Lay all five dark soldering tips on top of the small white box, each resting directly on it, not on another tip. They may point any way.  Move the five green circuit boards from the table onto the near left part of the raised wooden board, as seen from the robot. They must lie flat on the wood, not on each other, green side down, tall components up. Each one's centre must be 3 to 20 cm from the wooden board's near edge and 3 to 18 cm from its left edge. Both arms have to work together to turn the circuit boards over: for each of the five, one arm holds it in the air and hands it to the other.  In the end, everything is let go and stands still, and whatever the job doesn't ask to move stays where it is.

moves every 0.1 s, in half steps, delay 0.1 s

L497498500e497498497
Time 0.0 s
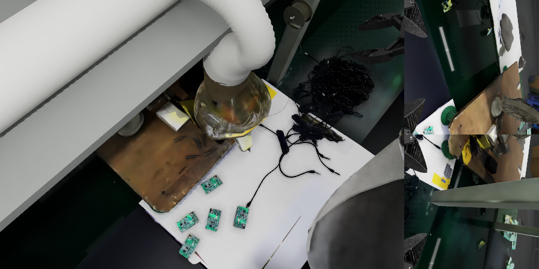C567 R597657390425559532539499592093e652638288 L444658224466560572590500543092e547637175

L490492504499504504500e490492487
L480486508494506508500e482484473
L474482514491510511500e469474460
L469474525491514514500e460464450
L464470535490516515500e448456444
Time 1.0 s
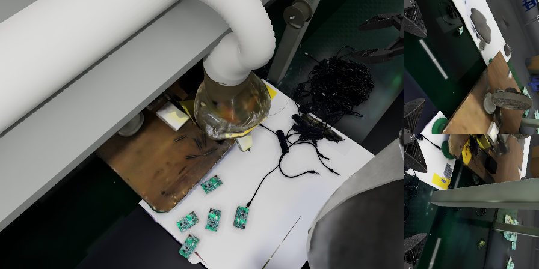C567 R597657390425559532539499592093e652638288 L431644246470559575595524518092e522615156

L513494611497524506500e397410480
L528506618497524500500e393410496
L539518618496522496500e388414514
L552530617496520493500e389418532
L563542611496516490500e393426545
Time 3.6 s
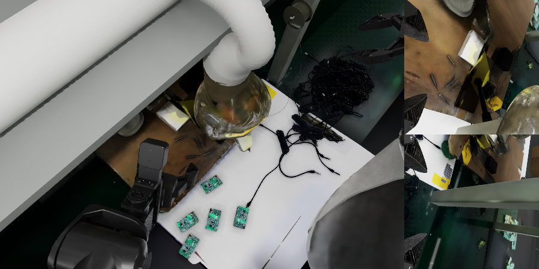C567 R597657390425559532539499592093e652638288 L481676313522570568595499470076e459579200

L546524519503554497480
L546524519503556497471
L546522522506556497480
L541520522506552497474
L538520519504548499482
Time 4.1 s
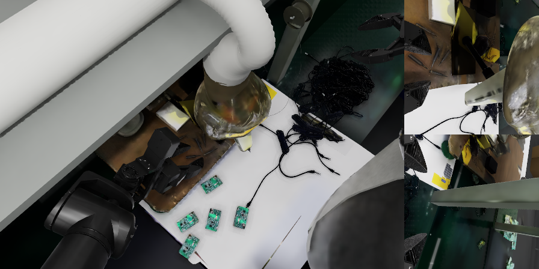C567 R597657390425559532539499592093e652638288 L496681318559565548564499423034e457583218

L529516516503536500482
L522514514503528500489
L511508509501514499494
L503504503
hold
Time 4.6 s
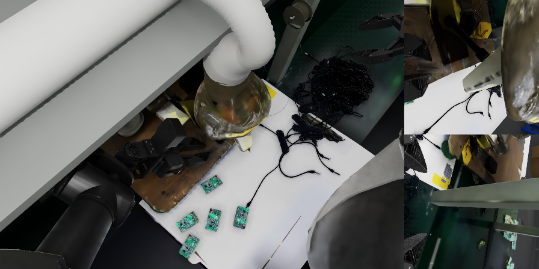C567 R597657390425559532539499592093e652638288 L501683320568564536547500412016e458588230

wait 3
L510518504
L520538509
L518538507
L513528504
L504516504
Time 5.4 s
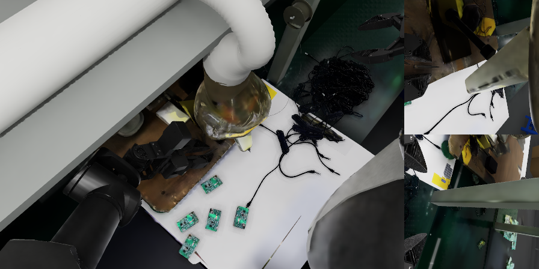C567 R597657390425559532539499592093e652638288 L504690322568564536547500412016e459591233

L500510503
L499504504501500501483
L500502503500500503483
L501502499499502501490
L501502499500502500494
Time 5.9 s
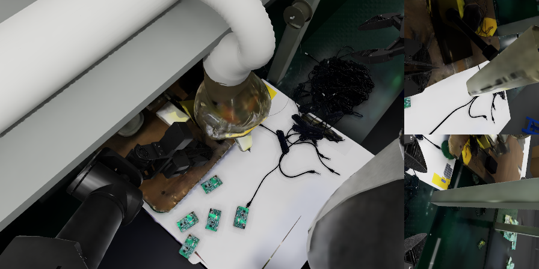C567 R597657390425559532539499592093e652638288 L504691322568564536547500412006e460592234

L500502500500500500494
L500502500500500500494
hold
L493484498500498500494
L486466500
L454454536500478500494
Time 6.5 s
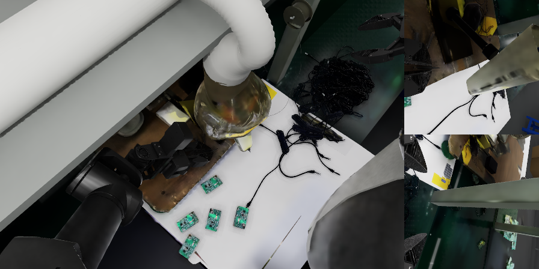C567 R597657390425559532539499592093e652638288 L503688322567564536548500412006e459591233

L427454568500458500494
L411466589503448500494
L408480601503444500494
L409494599501444501494
L417500595501448501494
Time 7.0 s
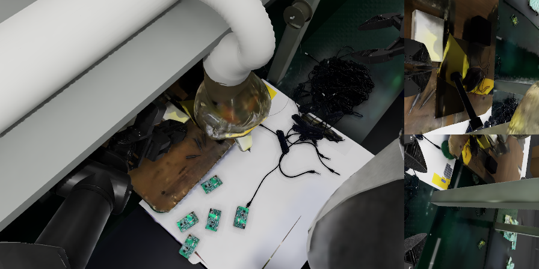C567 R597657390425559532539499592093e652638288 L482683341546565561580500440006e459588233

L441506571501462499494
L460508550501474499494
L477514528500486500494
L491514514501494501494
L498508507
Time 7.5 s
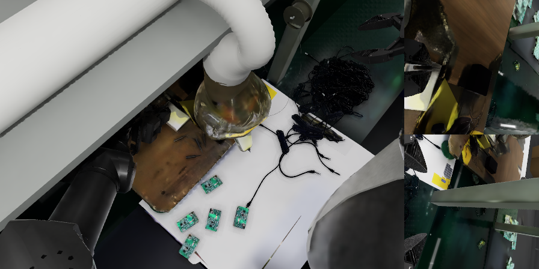C567 R597657390425559532539499592093e652638288 L470686354528565571593500463006e461592239

L501502504
hold
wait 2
L500500503501500499514
hold
hold
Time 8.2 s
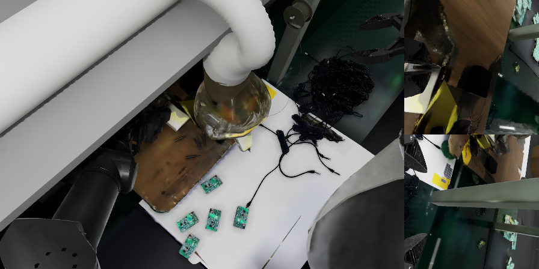C567 R597657390425559532539499592093e652638288 L470686355528564571593500463014e461593239

L499500499500500500494
L497484494500500500491
L495468489499500499493
L502464476500512500500
L510470462503524500500
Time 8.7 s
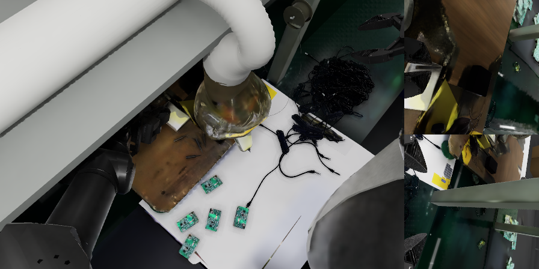C567 R597657390425559532539499592093e652638288 L470684353529565570592500462008e460591237

L519484439501540499508
L525492425500550500508
L517498428501548501511
L515500432501546501507
L511512448500534500506
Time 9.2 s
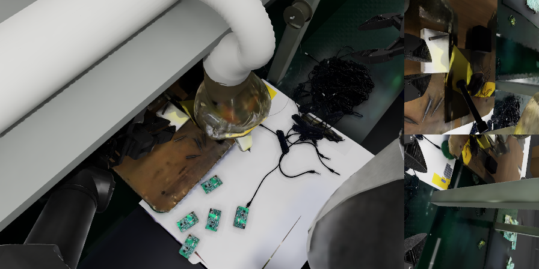C567 R597657390425559532539499592093e652638288 L477680334557564551567500426019e459589233

L509520463500522500500
L507514482500512500500
L503504494
hold
hold
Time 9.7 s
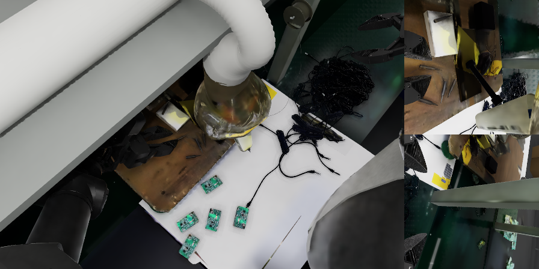C567 R597657390425559532539499592093e652638288 L478683330562564545559500419022e460592234

hold
L510518507
L517538514
L517540512
L511528509
L503514506
L503508503
